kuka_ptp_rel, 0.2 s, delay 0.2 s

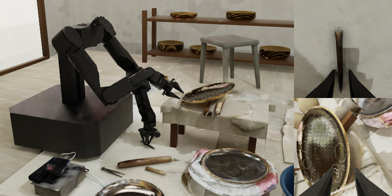R joints -39 -3 44 -83 -95 -65 -12, 566 46 341, 82 17 -54, -34 -62 -71, 37. L joints 38 -5 -86 47 65 15 -53, 374 12 17, -6 -9 -99, -52 -85 10, 24. Camera 985 -1669 963, -32 88 -34, 94 34 0

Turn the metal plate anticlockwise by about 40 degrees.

R: PTP_REL {A1 -0.89, A2 -0.60, A3 0.01, A4 4.68, A5 -0.02, A6 3.51, A7 0.78}
R: GRIP(29.8)
L: PTP_REL {A1 1.11, A2 -4.57, A3 -0.04, A4 13.74, A5 -0.48, A6 8.28, A7 -5.36}
L: GRIP(39.6)
